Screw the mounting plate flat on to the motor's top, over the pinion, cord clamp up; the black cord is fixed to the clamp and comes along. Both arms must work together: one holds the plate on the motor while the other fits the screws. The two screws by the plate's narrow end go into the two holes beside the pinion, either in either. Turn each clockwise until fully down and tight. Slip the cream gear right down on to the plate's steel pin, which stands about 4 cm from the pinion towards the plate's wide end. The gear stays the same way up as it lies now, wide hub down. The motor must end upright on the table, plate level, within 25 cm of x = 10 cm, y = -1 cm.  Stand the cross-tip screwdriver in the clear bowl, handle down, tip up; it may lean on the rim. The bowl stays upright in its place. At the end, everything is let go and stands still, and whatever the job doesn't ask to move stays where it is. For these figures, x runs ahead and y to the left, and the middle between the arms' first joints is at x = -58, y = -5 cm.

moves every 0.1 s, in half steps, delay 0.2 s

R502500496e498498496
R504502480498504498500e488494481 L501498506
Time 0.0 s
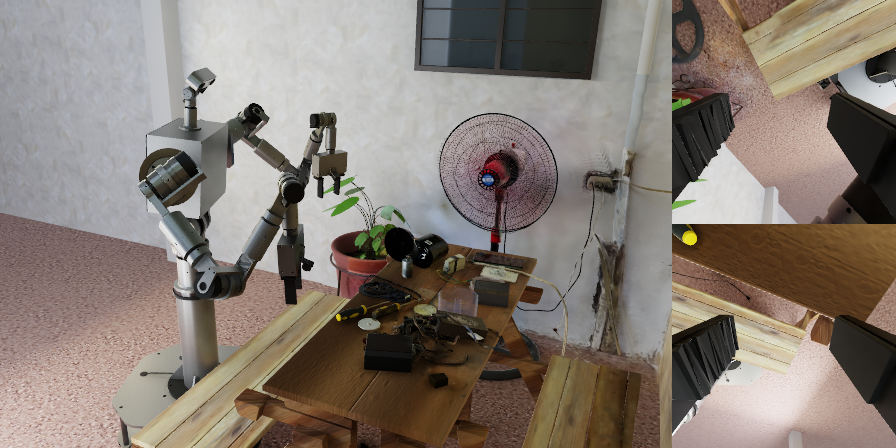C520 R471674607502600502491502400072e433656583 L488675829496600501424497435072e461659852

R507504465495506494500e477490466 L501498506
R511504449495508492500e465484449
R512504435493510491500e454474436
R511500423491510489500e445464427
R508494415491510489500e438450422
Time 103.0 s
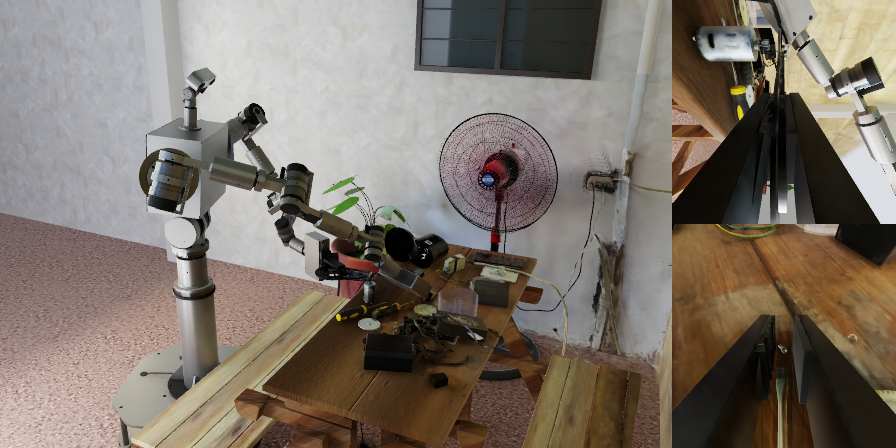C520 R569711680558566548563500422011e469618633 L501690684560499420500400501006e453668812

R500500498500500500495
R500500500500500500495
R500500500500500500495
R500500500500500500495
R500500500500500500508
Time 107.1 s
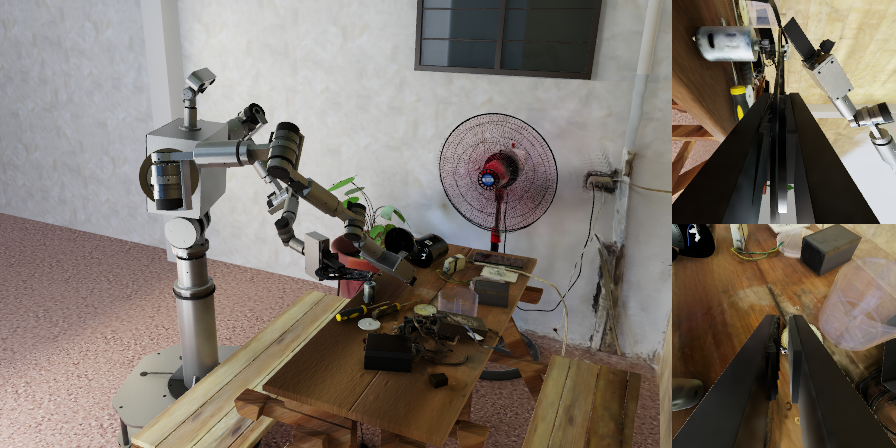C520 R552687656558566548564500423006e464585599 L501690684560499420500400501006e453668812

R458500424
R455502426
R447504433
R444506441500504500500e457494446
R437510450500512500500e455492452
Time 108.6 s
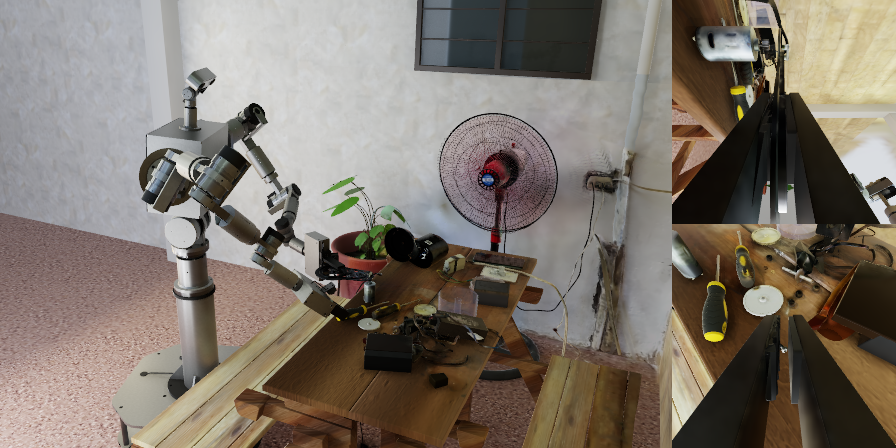C520 R502696619569566530540500408006e430590557 L501690684560499420500400501006e453668812

R490548501
R494544501
R496540500
R498528500e519516512
R498516500e517506510
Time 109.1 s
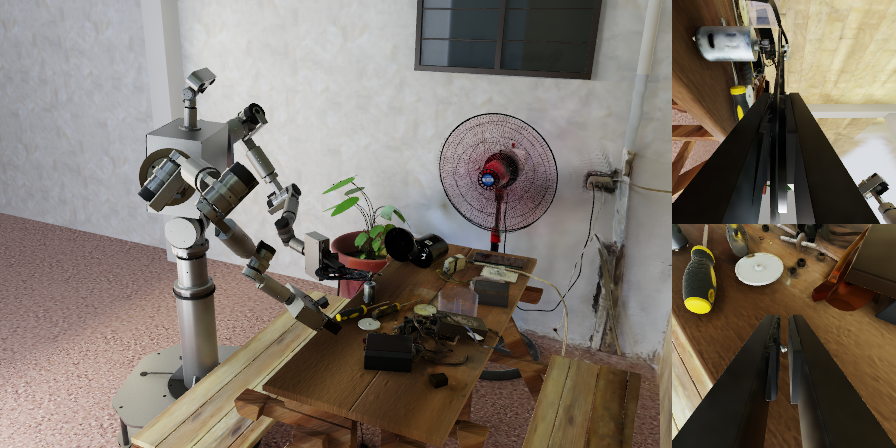C520 R499706618570566528538500408006e433597558 L501690684560499420500400501006e453668812

R500506504
hold
hold
hold
R500502500
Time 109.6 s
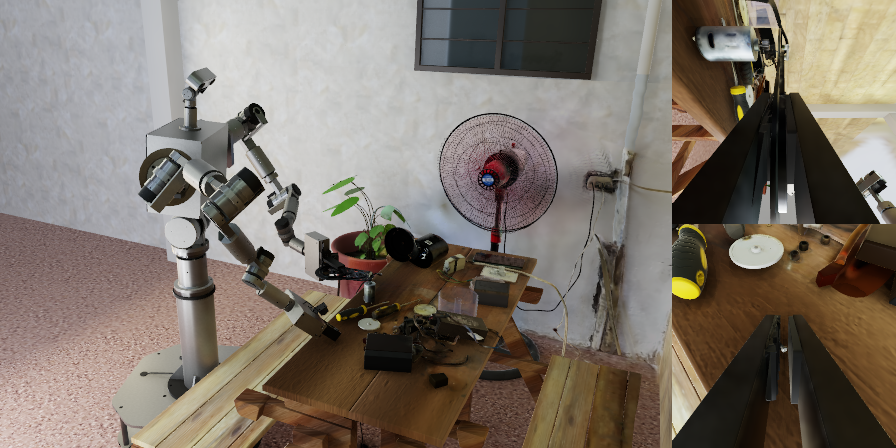C520 R498710618569567528538500407006e435599559 L501690684560499420500400501006e453668812

R500504500
R500504500
R500504500
R500506500
R500506500
R500504500
R500504500
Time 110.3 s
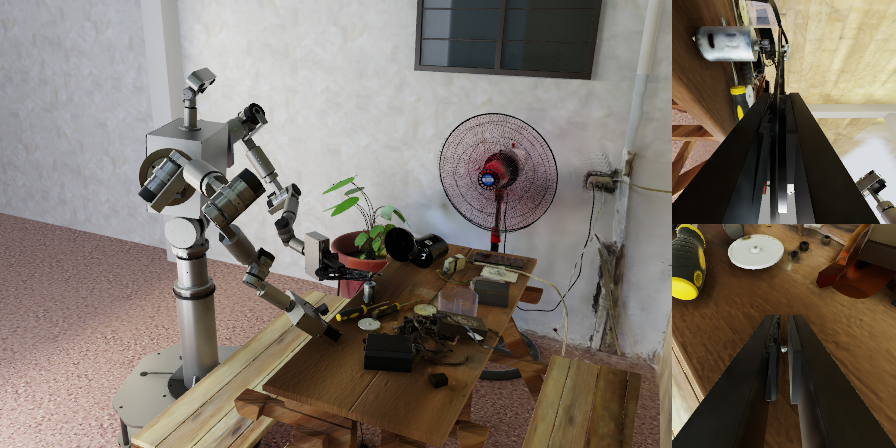C520 R499711618569566528538500408006e436600560 L501690684560499420500400501006e453668812

R500506500
R500506500e511500509
R500500500
R500500500
hold
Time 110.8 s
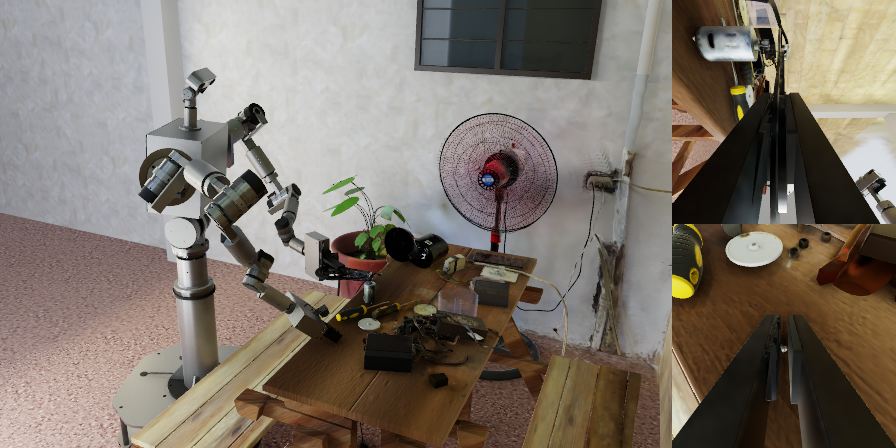C520 R499711618570566528538500407006e437601560 L501690684560499420500400501006e453668812

hold
R500500500500500500514
R500500500500500500512
hold
hold
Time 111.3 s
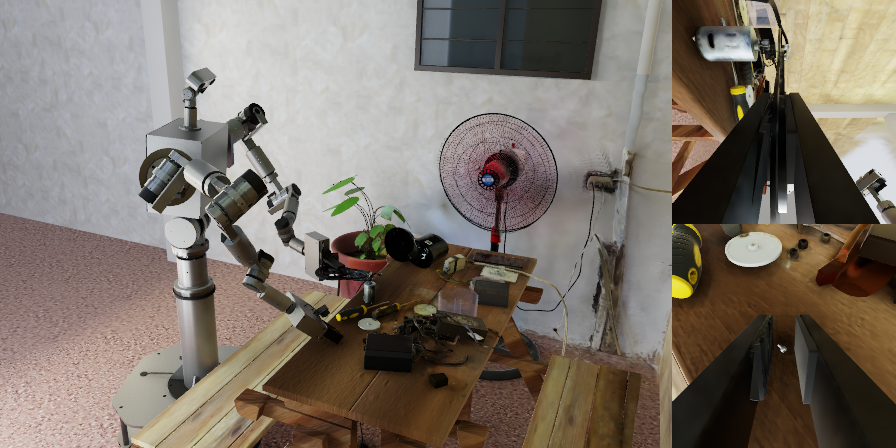C520 R499711618570566528538500407018e437600561 L501690684560499420500400501006e453668812

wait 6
R500490500
R500478500
R500462500
R502450500
R504458498507510505500
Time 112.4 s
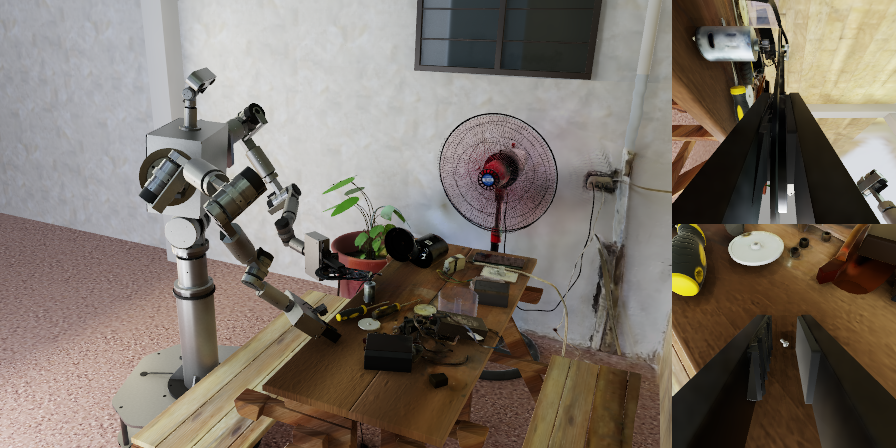C520 R498708618569567529538500408019e436597560 L501690684560499420500400501006e453668812

R504466500513518513500
R502482498518528520500
R502492498523538526500
R502494500525538528500
R504494500527538528500
